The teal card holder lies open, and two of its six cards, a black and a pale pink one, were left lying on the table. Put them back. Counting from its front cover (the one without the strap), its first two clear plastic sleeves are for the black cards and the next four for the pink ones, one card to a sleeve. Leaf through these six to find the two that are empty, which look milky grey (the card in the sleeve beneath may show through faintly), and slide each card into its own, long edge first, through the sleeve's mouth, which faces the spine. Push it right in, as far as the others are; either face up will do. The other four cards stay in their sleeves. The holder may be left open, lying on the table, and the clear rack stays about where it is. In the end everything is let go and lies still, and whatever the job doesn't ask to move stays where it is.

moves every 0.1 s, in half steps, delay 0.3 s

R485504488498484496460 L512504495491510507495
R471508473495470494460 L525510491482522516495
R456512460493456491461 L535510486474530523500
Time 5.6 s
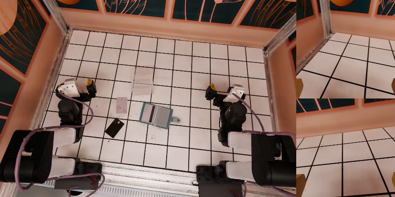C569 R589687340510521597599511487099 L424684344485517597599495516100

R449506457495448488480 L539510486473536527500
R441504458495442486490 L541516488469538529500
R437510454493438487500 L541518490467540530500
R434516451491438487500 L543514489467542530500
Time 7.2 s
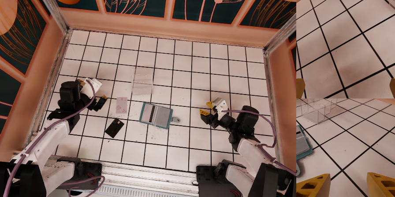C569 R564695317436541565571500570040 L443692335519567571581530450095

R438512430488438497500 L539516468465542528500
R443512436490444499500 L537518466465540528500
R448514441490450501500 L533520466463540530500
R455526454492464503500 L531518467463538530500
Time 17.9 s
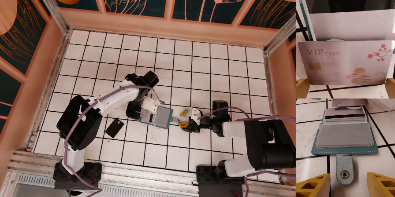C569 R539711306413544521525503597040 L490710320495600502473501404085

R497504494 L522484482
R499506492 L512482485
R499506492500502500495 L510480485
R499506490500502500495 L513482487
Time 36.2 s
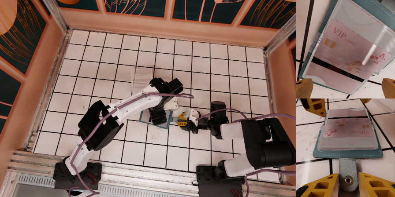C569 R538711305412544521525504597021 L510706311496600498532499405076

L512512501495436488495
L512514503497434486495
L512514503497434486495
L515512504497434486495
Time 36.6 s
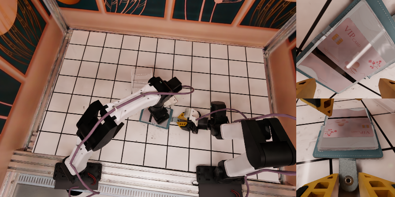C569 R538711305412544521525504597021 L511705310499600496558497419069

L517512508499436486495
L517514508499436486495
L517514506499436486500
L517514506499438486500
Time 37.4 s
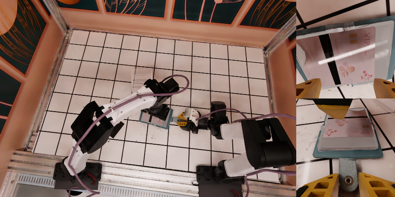C569 R538711305412544521525504597021 L512706309506600496593493463058

L516532502499494494500
L516534500499496494500
L514534501497496494500
L510532499498496496500
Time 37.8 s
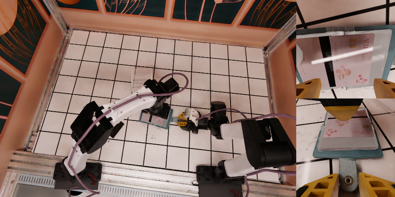C569 R538711305412544521525504597021 L513706310508600497595491471058

L508530499
L510532499
L508532499
L508528499
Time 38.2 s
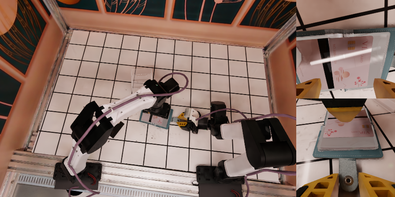C569 R538711305412544521525504597021 L514706310509600498595491472058

L506522499
L504518502
L500516500
L498512498
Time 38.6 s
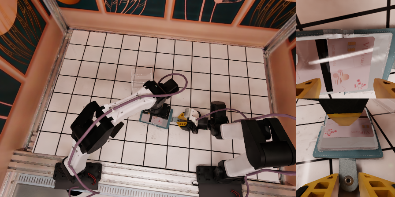C569 R538711305412544521525504597021 L515708310511599498596489473058

L498506496
hold
hold
hold
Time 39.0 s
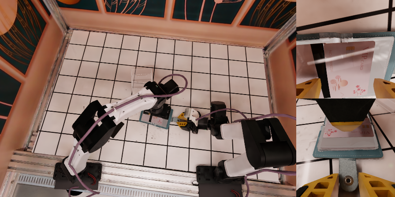C569 R538711305412544521525504597021 L515710310511599497596489473058

L500502500
L500504500
L502506502
L502508502
L504508502
L504506502
L504504502
hold
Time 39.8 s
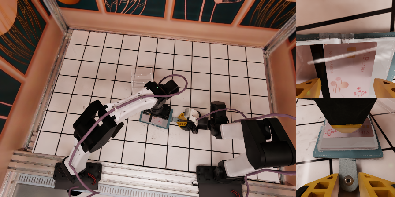C569 R538711305412544521525504597021 L515711310510599496596489473058

hold
hold
L504500500
L506500499
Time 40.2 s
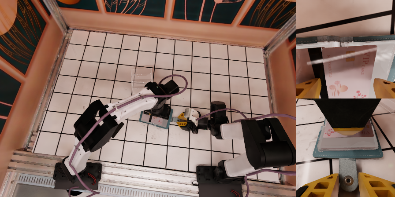C569 R538711305412544521525504597021 L515711310510599497596489473058

L508500497
L510500497
L514500497
L516500496
L518500496
L518500496
L518500496
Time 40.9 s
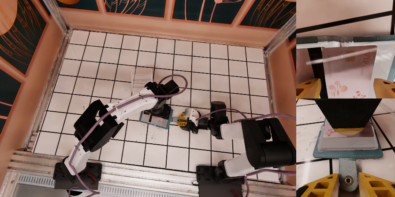C569 R538711305412544521525504597021 L516711310510599497596489474058

L518500496
L514500497
L514500497
L514500497
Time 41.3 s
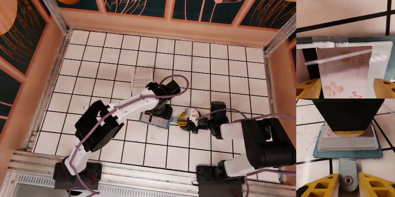C569 R538711305412544521525504597021 L517711310511599497596489474058

L514500497
L512500497
L510500497
L506496499
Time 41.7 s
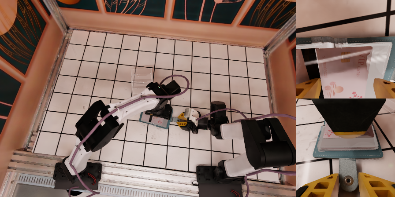C569 R538711305412544521525504597021 L517711310510599497596489475058

L506496499
L506496499
L504498500
hold
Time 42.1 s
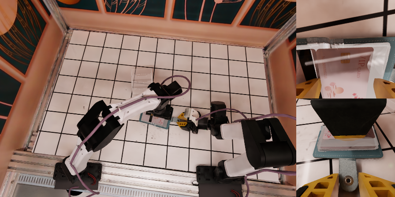C569 R538711305412544521525504597021 L518712310510599497596490474058

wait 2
L504498500
L506498497
L508498497
L510498497
L510498497
L510496499
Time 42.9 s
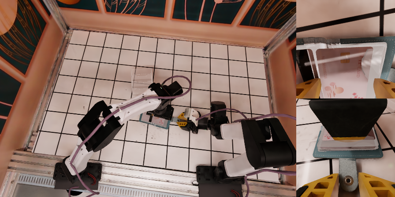C569 R538711305412544521525504597021 L519712310510599497596490473058

L508494501
L506494501
L504494502
L500494502
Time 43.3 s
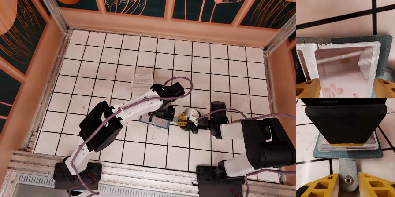C569 R538711305412544521525504597021 L520712309510599496595489472058

L498494502
L498494502
L498494502
L498494502
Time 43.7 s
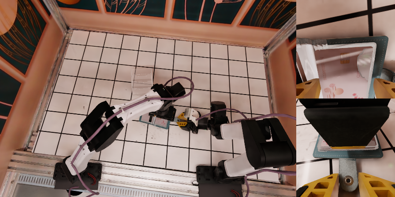C569 R538711305412544521525504597021 L521712309511599496596489473058

L498494502
L498494502
L498494502
L498496502
L498496502
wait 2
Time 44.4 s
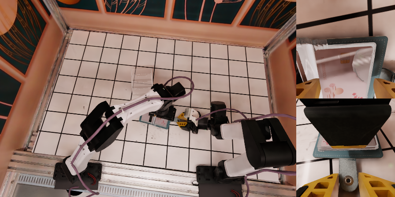C569 R538711305412544521525504597021 L521712309511599496596489473058

hold
R500500500500500500490 L500498502500500500510
L500498500500500500510
L498498500500500500506
L494504499
L492504499
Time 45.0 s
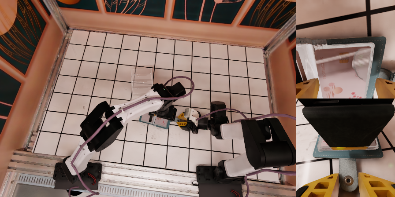C569 R538711305412544521525504597020 L522711309512599497596488473067

L494504499
R500500500500500500521 L492486499
R500500502500500500521 L490468499
R500500502500500500513 L472460505504508496472
L457454513509516489472
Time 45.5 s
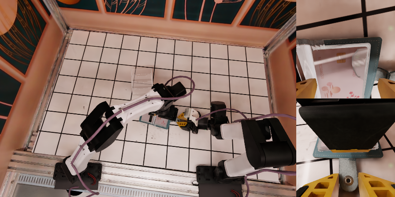C569 R538711305412544521525504597023 L522711309512599497596488473068

L437456517514528480486
L427460532521536472500
R504488502 L430468542524542465500
R508480501 L440472543528548461500
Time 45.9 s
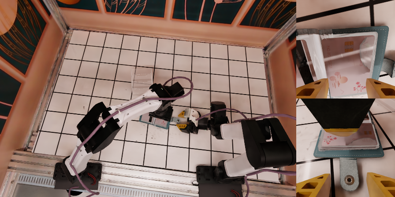C569 R538711305412544521525504597040 L515708307511599497594489468040

R510470501502502500500 L450474541530552459500
R510464503 L452472539532554456500
R498464504503502494540 L450470541532554456500
R487466507499502486540 L450468539532554456500
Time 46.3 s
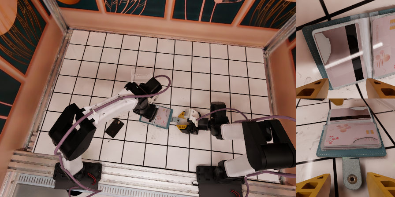C569 R538711304413544520525506597040 L501706310520598500588482455040

R461468514495502470539 L450468538534556456500
R442474520488504459520 L449468532534558456500
R436482523483508450510 L458472525534558456500
R442488526480514444500 L470474521536558458500
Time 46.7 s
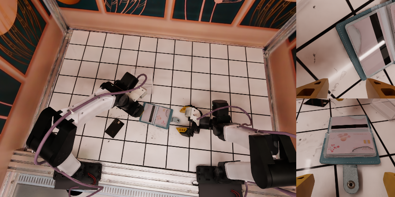C569 R536704304414546520524502597084 L488705315536593502574473438040

R449496528480518440500 L489476511536558458500
R453502527481518438500 L501476506536558458500
R452526525482518444500 L508480503534554458500
R454540523483518452500 L508486501530550461500
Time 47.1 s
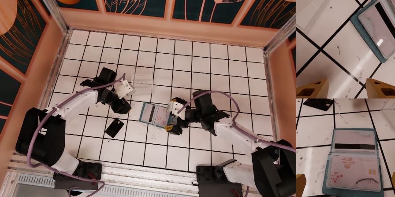C569 R522697307424563514519501598098 L478704319551586502554470422040

R464544522488518461500 L508496497523542467500
R469540525493516471500 L508500495519536470500
R471532527498514478500 L508498495517532472500
R473526527500512484500 L506494497515528474500
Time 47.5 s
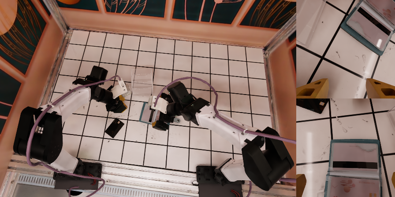C569 R509698310440580509520504598098 L477702321563577500531474408040

R474522523503510486500 L506494499514524476500
R478518522503508488500 L506492499510520479500
R484518520503508492500 L504492500510522477500
R488520519503506494500 L502490500511526475500
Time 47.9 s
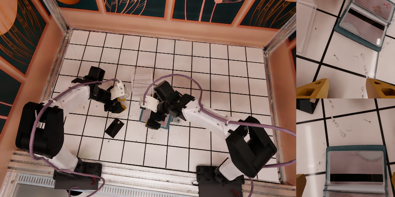C569 R504703311448585508524505597098 L477703320569572496516479404040

R492522517503506494500 L502490500511528473500
R490516519506506495500 L502488496507524475500
R490508519508506497500 L501488492511528471500
R490502521508504499500 L499488490513534466500
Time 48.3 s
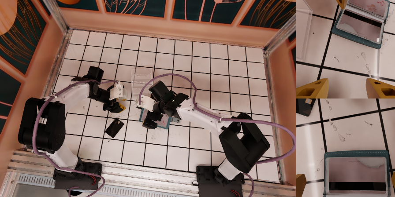C569 R502706312452587507525506597098 L477704321574567492503485401040

R490500523508504499500 L497490490514540462500
R490500523508504499500 L497488490516542460500
R492502523508504499500 L500484484511532467500
R494502517508504499500 L502480482503518476500
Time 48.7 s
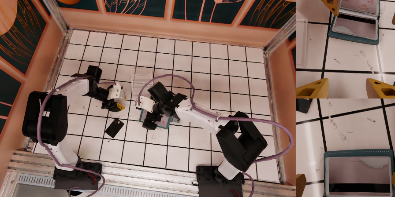C569 R501707312452588507525507597098 L476704322577562486490491401040

R495500513506502499500 L504478479498508482500
R495498509 L503482488494502485500
R496500504 L503484492495500486500
L503484492493500487500
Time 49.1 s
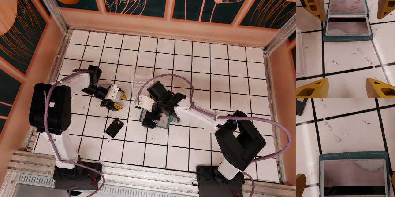C569 R501707314453588509527504596098 L476705322580556478474500404040

L501488494493498491500
L502492498493498495500
hold
hold
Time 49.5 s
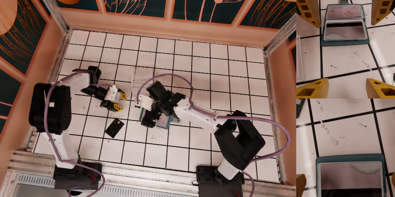C569 R500707315453588511527502596098 L476703321582552477472501404040

hold
hold
hold
hold
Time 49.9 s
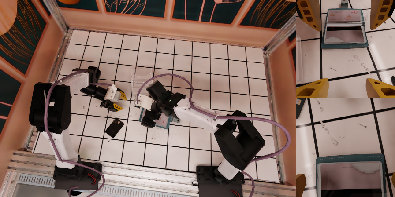C569 R500707315453588511527502596098 L476702320583550476473499404040

R496506502498504502500
R492508505
R491512507498508502500
R490508505500506502500
R492506505
R495504507
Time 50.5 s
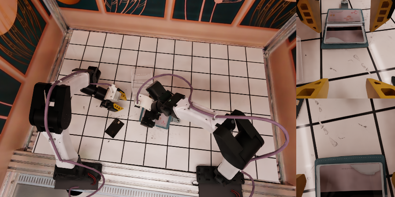C569 R500708315453588511528503596098 L476702320583550476473499404040

R499510506
R500514504
R502510502
R502506500
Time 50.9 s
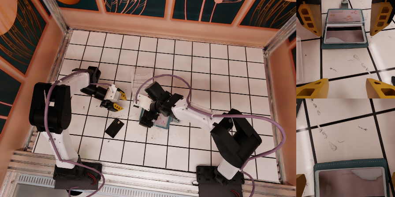C569 R498709315452587512530503595098 L476702320583550476473499404040

R504506500
R504506498
R506506497
R506506497
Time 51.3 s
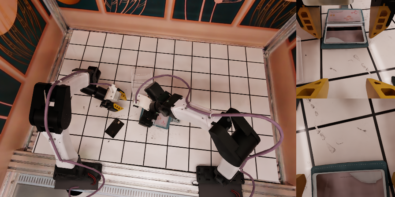C569 R498710316452587512530503595098 L476702320583550476473499404040

R506506497
R506506497
R506506495
R506506495
R504504496
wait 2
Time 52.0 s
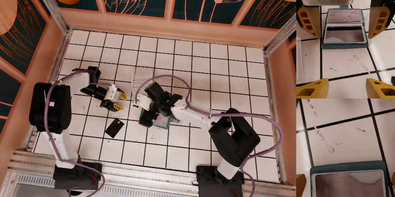C569 R498710316452587512530503595098 L476702320583550476473499404040

hold
R500502500
hold
R500504500
R500506500
R500508500
R500510500
R500510500
R500510500
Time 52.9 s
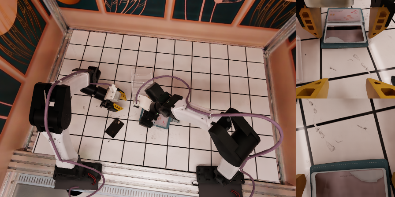C569 R498711316452587513530503595098 L476703320583550476473499404040

R500508500
R500506500
R500504500
hold
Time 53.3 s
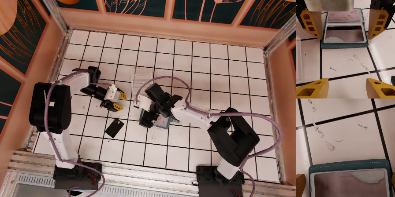C569 R498712316452587513530503595098 L476703320583550476473499404040

R500504500
hold
hold
hold
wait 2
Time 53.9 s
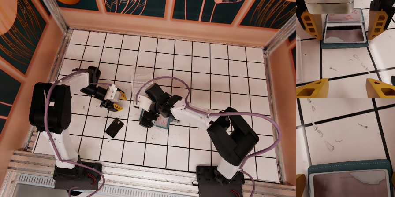C569 R498712316453587512530503595098 L476703320583550476473499404040

hold
R500502500
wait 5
R500500500500500500495
R500500500500500500495
R500500500500500500495
R500500500500500500495
R500500500500500500495
R500500500500500500508
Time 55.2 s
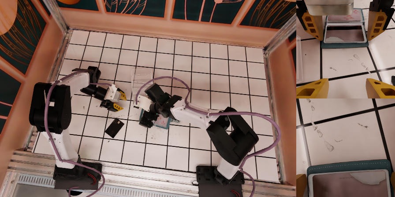C569 R498712316453587512530503595096 L476703320583550476473499404040

hold
hold
hold
hold
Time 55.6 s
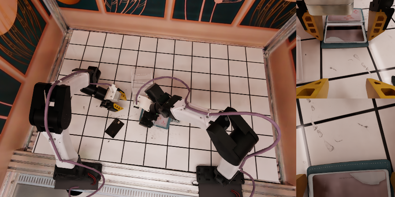C569 R498712316453587512530503595096 L476703320583550476473499404040

R502496500 L504502498
R504492500 L508504497
R506490499503500508500 L512506497
R506486497506500517500 L514506497
R506484497507500525500 L517508492500502498500
R506480495507498527500 L519508488
R505478493505498530500 L519510486
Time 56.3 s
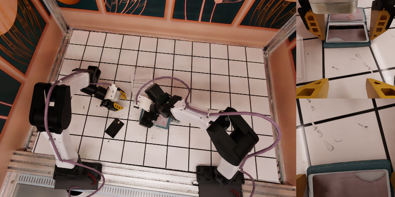C569 R498712316451586513530502595096 L476703321583551478474500403040

R505476493505498532500 L519510486
R505474493505498532500 L520512484494500499500
R504470496506498534500 L520510484494502499500
R504468498506498534500 L518510482494502499500
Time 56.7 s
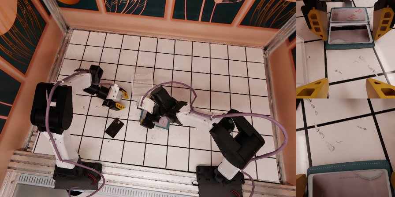C569 R499712315441579518530501595096 L479704322583551478473502404040

R504466498506498536500 L518510482494500499500
R504464500508498535500 L518512484
R504462500508498537500 L518512484
R502460502508498537500 L518510484496502498500
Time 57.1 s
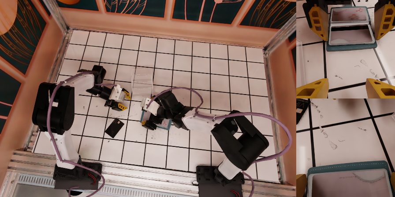C569 R500712314429568520529502596096 L481704322583551477472502404040

R500460504510498539500 L518510484
R495460507507498531500 L514510484
R491464507507498523500 L508508485
R489468509504498516500 L504508485494500499500
